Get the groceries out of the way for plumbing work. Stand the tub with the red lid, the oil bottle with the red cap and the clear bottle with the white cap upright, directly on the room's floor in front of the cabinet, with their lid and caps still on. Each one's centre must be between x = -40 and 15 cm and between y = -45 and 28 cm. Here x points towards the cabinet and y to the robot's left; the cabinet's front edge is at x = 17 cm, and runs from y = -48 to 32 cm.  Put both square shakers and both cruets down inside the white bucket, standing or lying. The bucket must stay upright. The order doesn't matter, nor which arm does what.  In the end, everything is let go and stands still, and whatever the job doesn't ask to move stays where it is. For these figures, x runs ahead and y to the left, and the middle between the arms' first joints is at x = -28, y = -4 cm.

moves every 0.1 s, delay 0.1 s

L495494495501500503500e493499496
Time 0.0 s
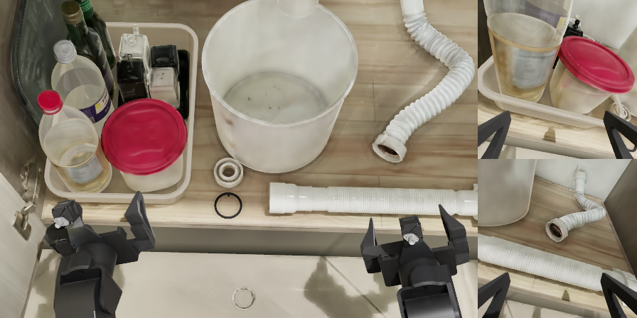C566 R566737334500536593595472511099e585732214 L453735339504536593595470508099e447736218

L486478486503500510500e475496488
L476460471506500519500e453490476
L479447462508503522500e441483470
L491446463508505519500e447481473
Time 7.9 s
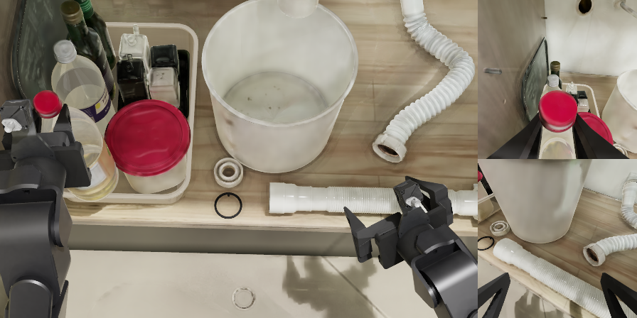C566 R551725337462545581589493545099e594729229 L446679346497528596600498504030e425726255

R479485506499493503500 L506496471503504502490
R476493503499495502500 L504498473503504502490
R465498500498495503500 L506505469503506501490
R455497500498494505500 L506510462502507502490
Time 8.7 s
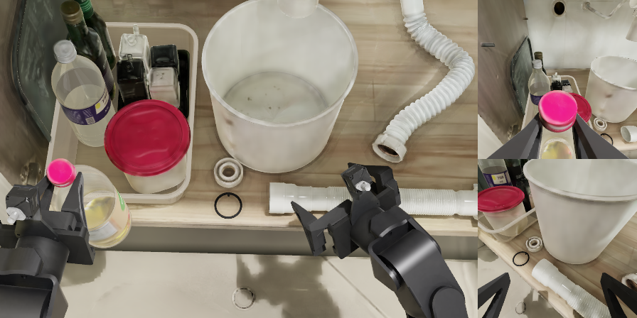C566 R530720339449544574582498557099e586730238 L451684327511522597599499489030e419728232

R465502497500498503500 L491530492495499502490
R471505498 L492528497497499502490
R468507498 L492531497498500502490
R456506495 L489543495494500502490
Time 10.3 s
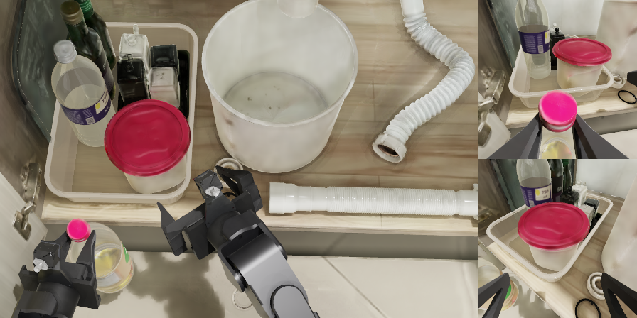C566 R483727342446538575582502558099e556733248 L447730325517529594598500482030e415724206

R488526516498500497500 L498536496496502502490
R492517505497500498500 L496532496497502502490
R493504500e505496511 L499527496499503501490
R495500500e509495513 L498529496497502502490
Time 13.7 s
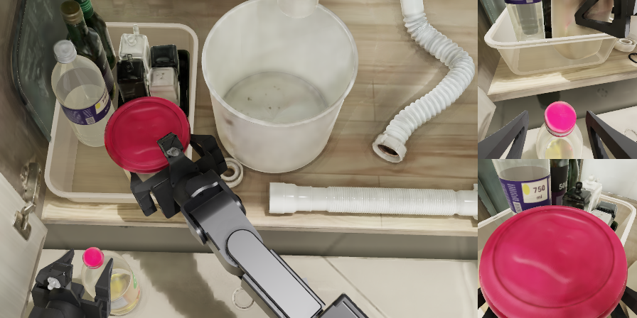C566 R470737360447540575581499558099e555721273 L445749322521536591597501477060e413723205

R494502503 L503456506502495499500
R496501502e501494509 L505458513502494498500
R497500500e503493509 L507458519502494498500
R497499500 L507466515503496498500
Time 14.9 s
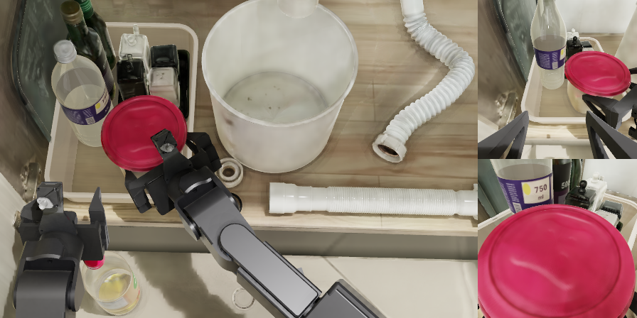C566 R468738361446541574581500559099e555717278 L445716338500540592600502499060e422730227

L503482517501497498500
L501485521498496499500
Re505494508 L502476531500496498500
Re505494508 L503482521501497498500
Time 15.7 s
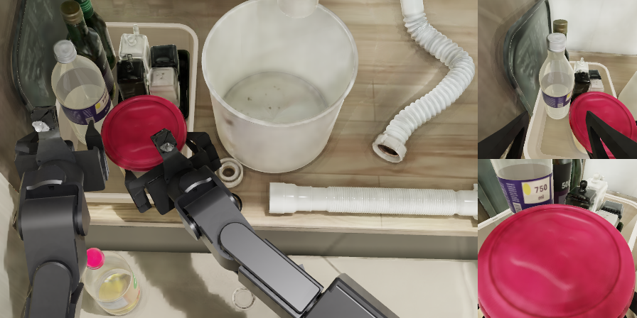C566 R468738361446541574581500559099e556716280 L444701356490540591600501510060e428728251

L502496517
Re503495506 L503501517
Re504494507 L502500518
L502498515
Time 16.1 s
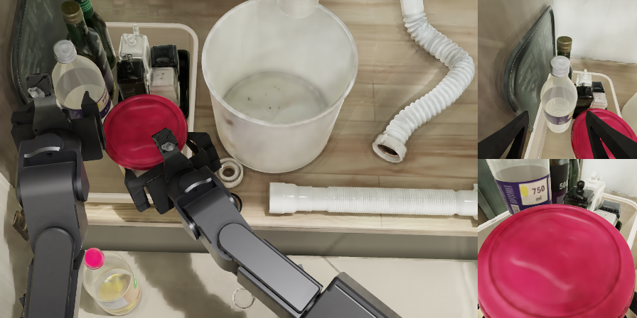C566 R468738361447540574582501558099e557715280 L443697363488540591599501513060e429725260

L503500511
L504501509500500498500
L504501508
L505501508
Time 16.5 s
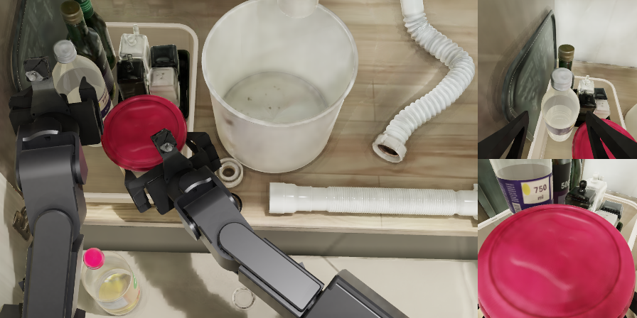C566 R468738361446541574581500558099e557714281 L442696368487540591599501514060e429723264

L505500508
Re503495506 L505499508
Re503495505 L506500505
L506502502
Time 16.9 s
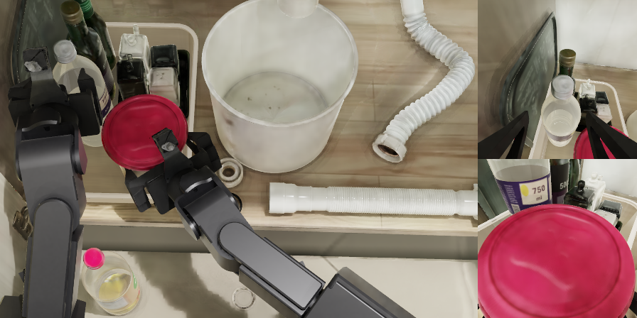C566 R469738361446541574581501558099e558714282 L441695370486540591599501515060e429722266

L507503500
L507503500
L507503500
L507503500
L505502500
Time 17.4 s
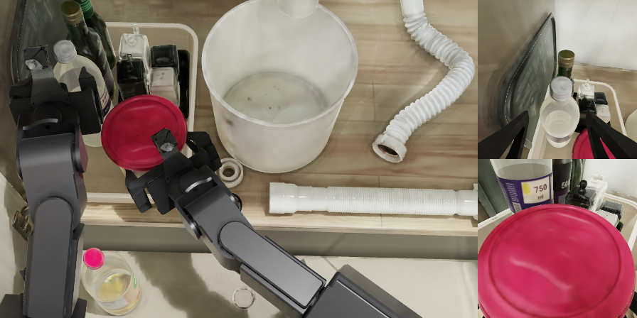C566 R469738361446541574581500559099e558713283 L442696371487540591599500514060e430722267

L502502500
L501502500
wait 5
R500487500
R500475500
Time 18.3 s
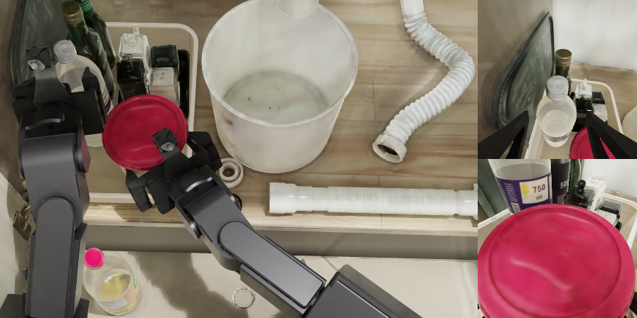C566 R469738361447541574581500558099e558713283 L443696371488540591599500513060e430722267

R499462500
R499449503504499502490
R496438505506499503490
R496442507507499504490
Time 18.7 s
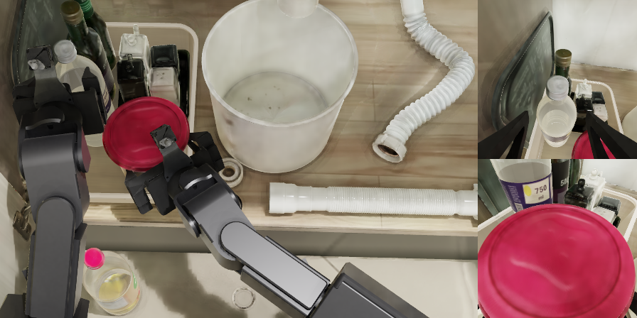C566 R470733359449548572582501557099e560712284 L443696371488540591599500513060e430722267

R500447496507495505490
R506452483505491504490
R510454479505491504490
R511463475505490504490
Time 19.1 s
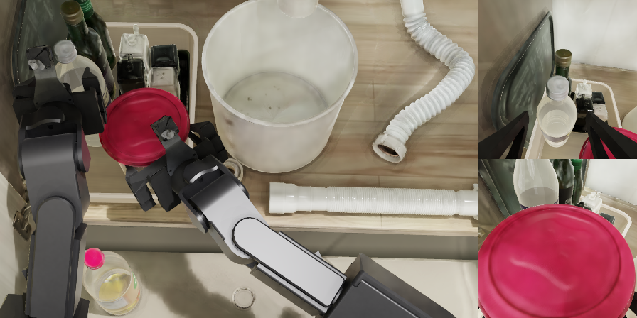C566 R472722355444546569578501563099e566710285 L443696371488540591599500513060e430722267

R512474470505488504490
R515482465504488504490
R509484474503492503490
R506481473504491504490 L500502504
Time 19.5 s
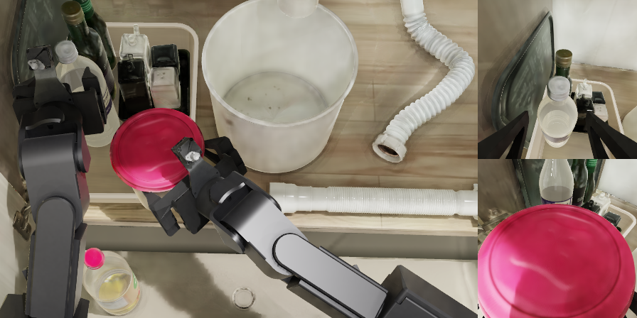C566 R478720344435546561569501572099e578711281 L443696371488540591599500513060e430722267

R504478468504488504490 L500505509
R510481461504486504490 L499508512
R509485474503491503490 L499503510499501500500
R510486476503491503490 L499501511
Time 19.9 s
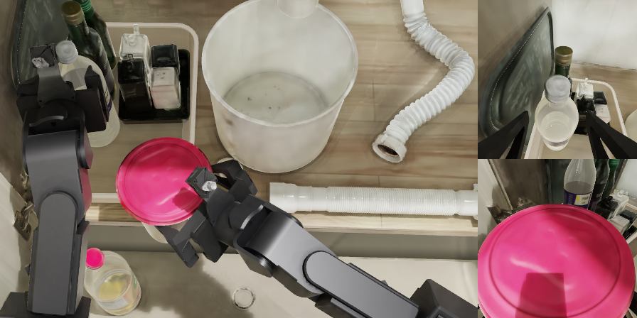C566 R482720333427545551558501581099e587711277 L443699374489541590599499513060e431722267

R508486469503488504490 L497501512
R513488463504487504490 L496504514
R510491476503492502490 L498502510
R508498480502491502490 L498501510
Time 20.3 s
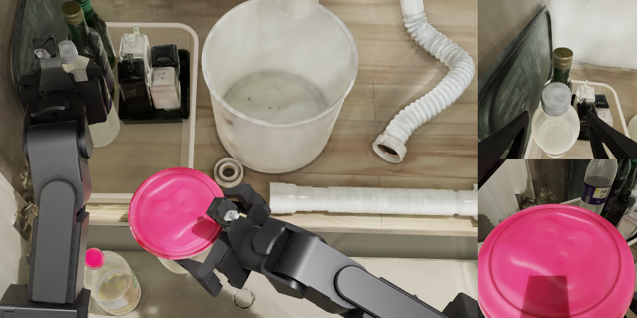C566 R487721322421544541547502588099e596710273 L443701378489541590599500512060e431721270

R506502478503487504490 L498501512
R513513476502487502490 L498502514
R513511489501494501490 L499501509
R510517497500495500490 L500499504500500500460
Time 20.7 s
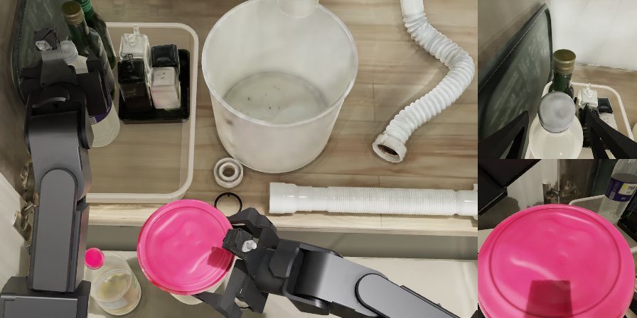C566 R490726313414542529532501595099e603707270 L442702382489541590599500512060e431720272

R505519498502492502490 L500497501501500501460
R508527497502490501490e503499498 L500497501501500501460
R509520503501495499490e502499498 L500497501500500500465
R511521508500498500490 L499497501501500500466
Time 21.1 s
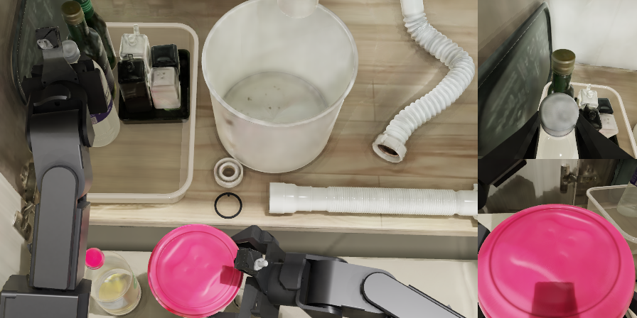C566 R493736308411542517520502598099e605707269 L442703382489541590599500512035e431720272

R508521504502494502490 L499496501501500500466
R508530502501492500490 L499497500
R506521506501495499490 L499497500
R504518510502497500490 L499497500
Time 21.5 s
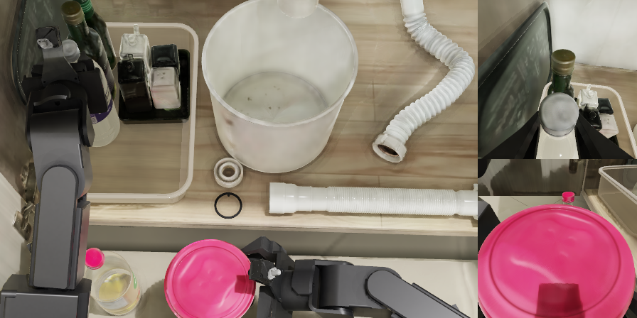C566 R497749307410542509511503599099e606707269 L442703382489541590599500512034e431719272

R500516509503496503490 L499498500
R500525506502495502490 L499498500
R499518504501496501490
R498518507
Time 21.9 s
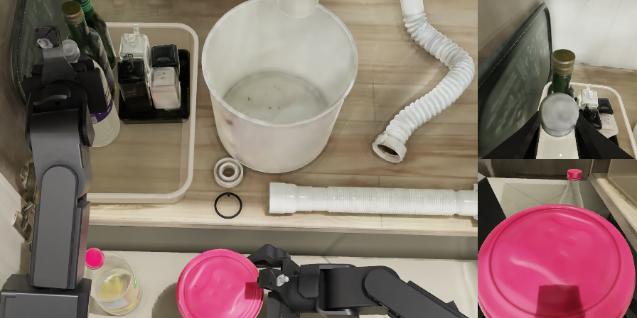C566 R500760306409542504506502600099e603707270 L442703382489542590599500512034e431719272

R497518509502499503490
R496527507
R496518505e486508501
R497519505e486509500
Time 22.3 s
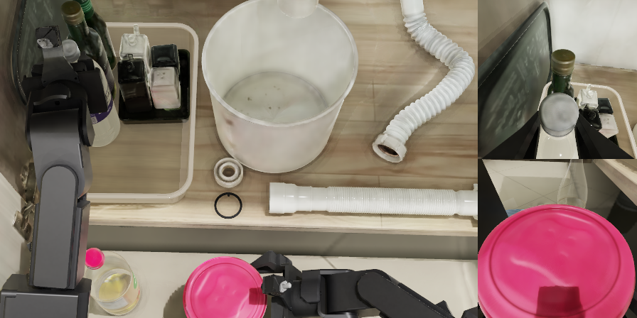C566 R502772307409542503504501600099e599709271 L442703382489542590599500512034e431719272

R496522505501501503490
R495528505
R495521503
R496518501
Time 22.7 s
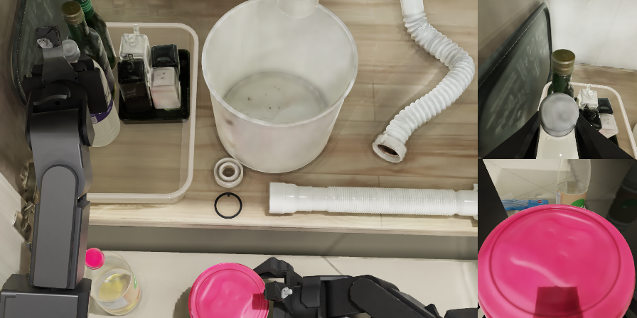C566 R503782308409542504504500600099e594712272 L442703382489542590599500512034e431719272

R495514502
R494514503
R493510503
R493507503
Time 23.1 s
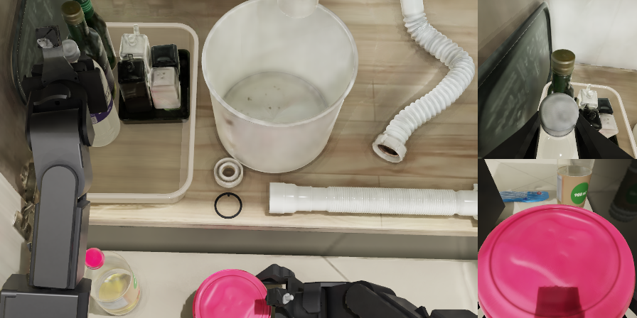C566 R504790307409542504504500600099e589714273 L442703382489542590599500512034e431719272

R493504503
R493500504
R492499504
R491500504
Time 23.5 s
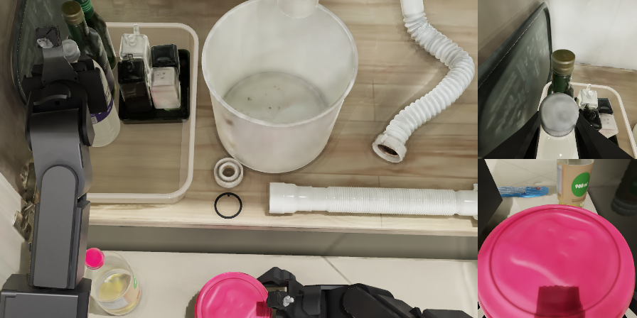C566 R505794307409542504505501600099e586715273 L442703382489542590599500512034e431719272

R491502504
R492503503
R494501503
R496501503
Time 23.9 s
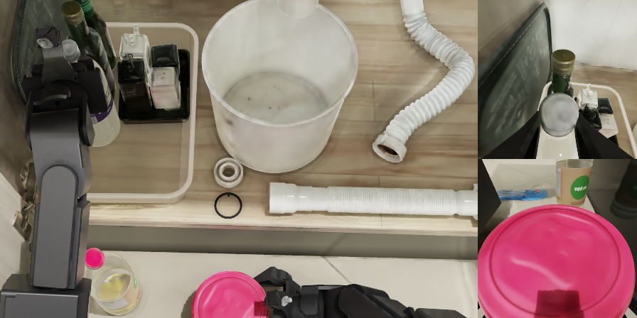C566 R503794307408540504505500600099e584715274 L442703382489542590599500512034e431719272

R497500502
R497501502
R497500502
R497500502
R497500502
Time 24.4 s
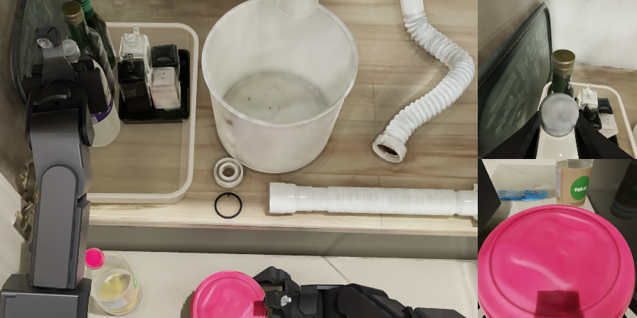C566 R503794308408540504505500600099e583715274 L442703382489542590599500512034e431719272

R498500502
hold
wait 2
R502500501 L500488500
R503500501 L500476500
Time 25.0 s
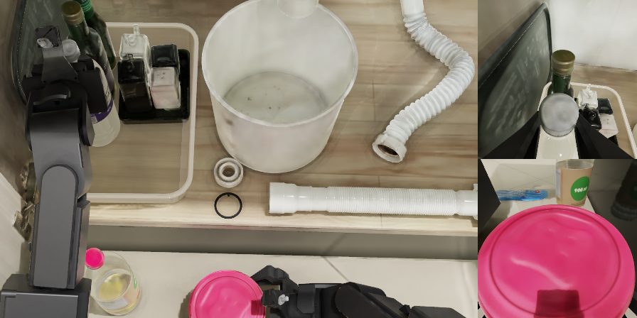C566 R502794308408540504504500600099e583715275 L442702382489542590599500512034e431719273

R506500501500500500514 L500461499
R510500501 L500456497
R513500501 L498458496
R512500501 L496472497
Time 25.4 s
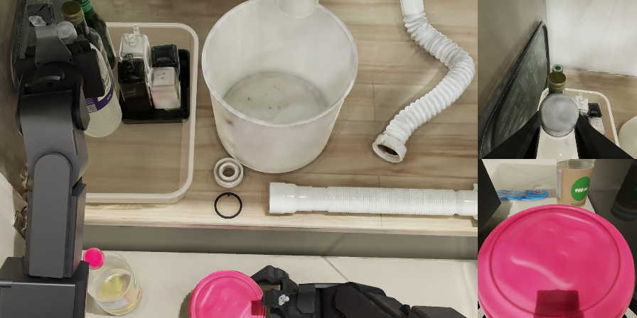C566 R502794308408539504504500600099e583715275 L444689381491543590599498511034e431716277

R520499500 L501485485502502502490
R525497500 L508495472501504502490
R530496500 L512498464501505502490
R519495500 L509504475500504501490
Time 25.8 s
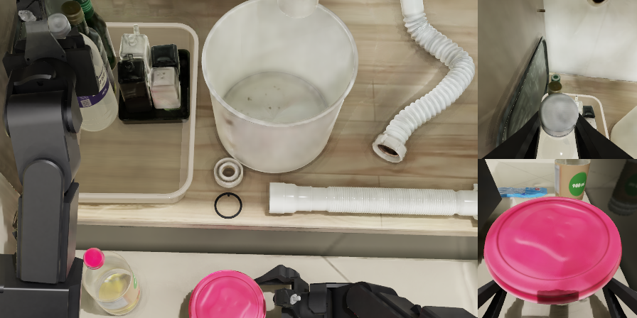C566 R509795308409541504505500600099e586714274 L446680375493539592600499508034e430715278

R514486498 L509504475500504501490
R513477497 L510505470500504501490
R518470499 L513504463501505501490
R516477502 L510508472500504501490
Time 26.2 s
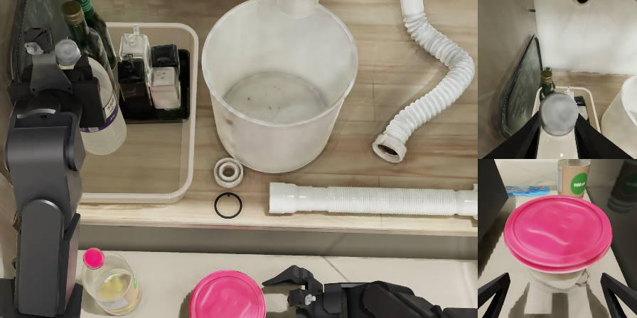C566 R514791307409542503503501600099e593712273 L450679365499538593600499502034e429719272

R506484502 L510507473500504501490
R498489501 L511505469500505501490
R497491501 L514504463500506501490
R498492501 L510506473500504501490
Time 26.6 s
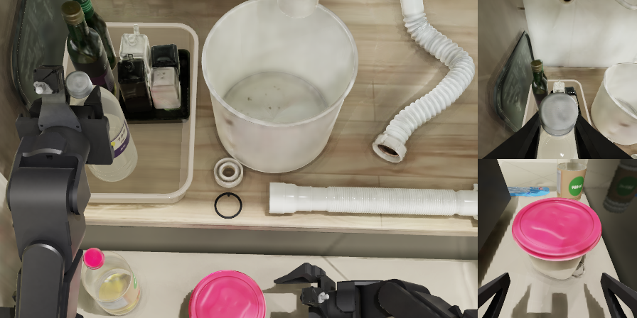C566 R518788307409542503504500600099e598710272 L455680353505537593600499495034e428723265

R499493502 L510507473500504500490
R499493502 L512507469499505500490e490505478
R499495501 L515505463500506501490e489505475
R500497500 L509506473500504502490
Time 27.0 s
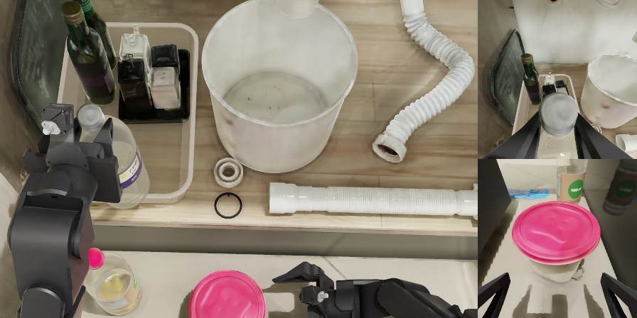C566 R517787307409541503504500600099e598710271 L460680342512535593599499488034e427725258

R501498500 L510511473499504501490
R503500500 L512515470499505500490
R503501500 L516514464499507500490
R502501500 L510514474498505501490e491503475
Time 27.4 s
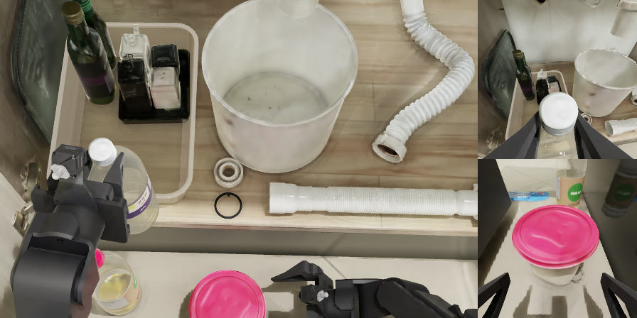C566 R517786308409540504504500600099e599710271 L464681331518534592598499481034e425727250

L506522485498505501490e487501472
L504534490498505502490
L504550488493505502490
L502541492492503501490
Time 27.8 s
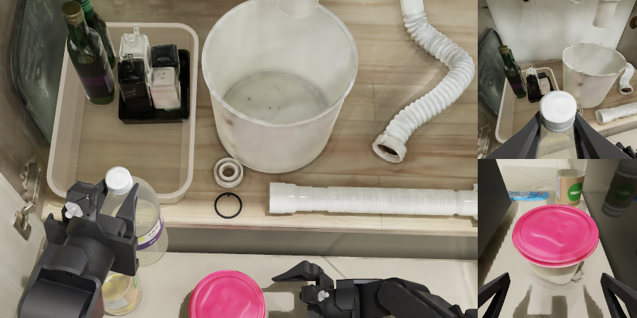C566 R517786308409540504504500600099e599710271 L469687324526532591596500472032e421728240

L498539498494502502490
L500540500496503502490
L499555497492504503490
L499547497492503502490
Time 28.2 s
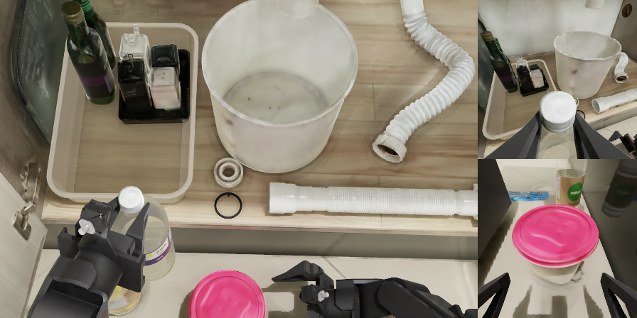C566 R517786308409540504504500600099e599710271 L470698323531534589594501466032e418728230

L497544497493502502490
L499544498496503501490
L498553497494503502490
L497548495492502502490
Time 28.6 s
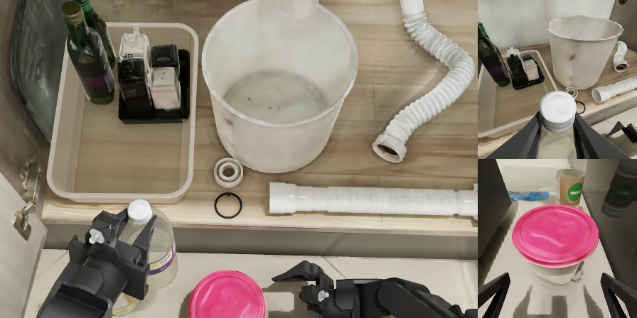C566 R517786308409540504504500600099e599710271 L471710324536535587592501462032e415726224

L497545496493502502490
L497545497496503502490
L495553497494503502490
L494547495493501502490
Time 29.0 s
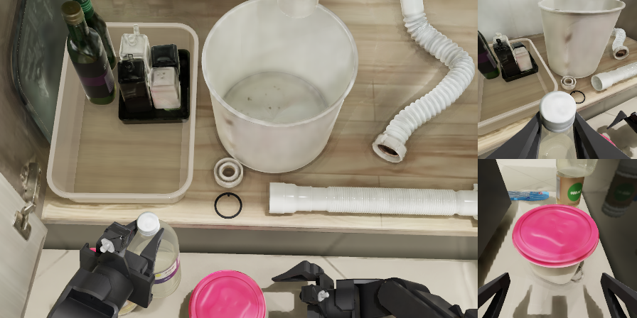C566 R517786308409540504504500600099e599710271 L472722324540537584590502457032e413725220

L495546494494501502490
L497546495496503501490
L496555494494503502490
L492547494493501503490
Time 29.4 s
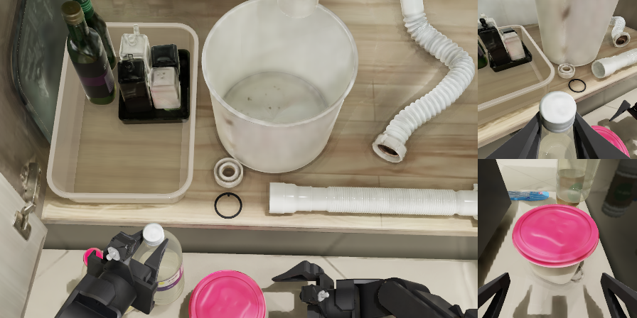C566 R517786308409540504504500600099e599710271 L473734324543538582588501453031e411724219

L494543493494501502490
L496539494496502502490
L495542493495501503490
L494538493495501503490
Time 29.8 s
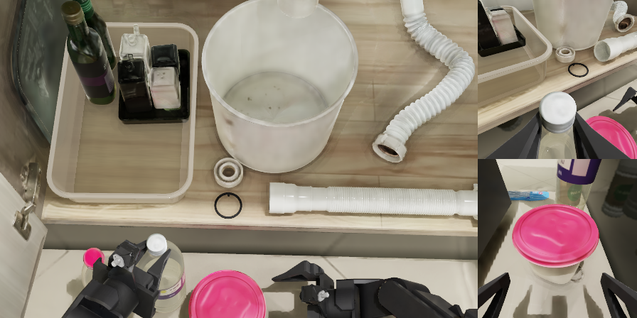C566 R517786308409540504504500600099e599710271 L473746324546540579587500450031e411724219

L495531494496501502490
L494526495497500502490
L494520495497500502490
L495518496497500502490
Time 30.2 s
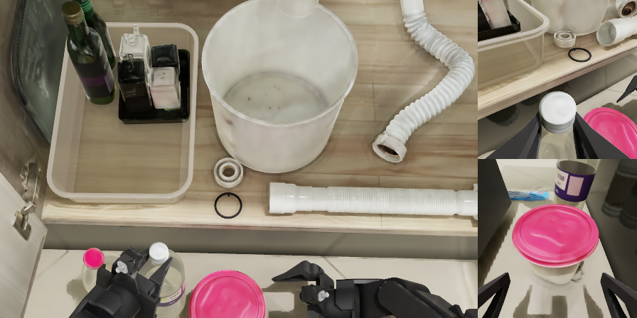C566 R517786308409540504504500600099e599710271 L472753323546542578586500449031e411724219

L496516496
L496518496
L496517497
L496517497
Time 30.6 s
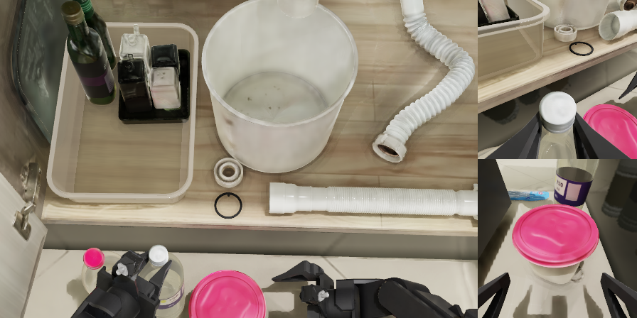C566 R517786308409540504504500600099e599710271 L472756323546543578586500449031e411724219

L497514497
L497510498
L497508498
L497508498
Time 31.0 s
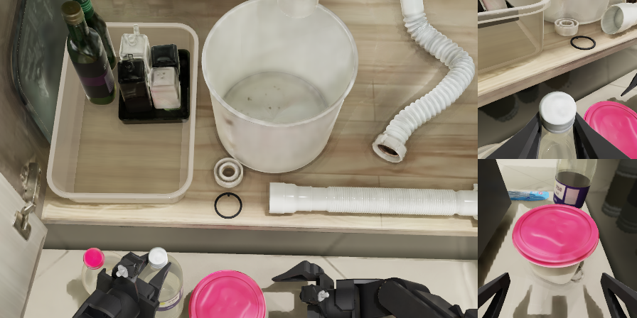C566 R517786308409540504504500600099e599710271 L471758322546543577586500449031e411724219

L497508498
L497508497
L498507498
L498506498
L498506498
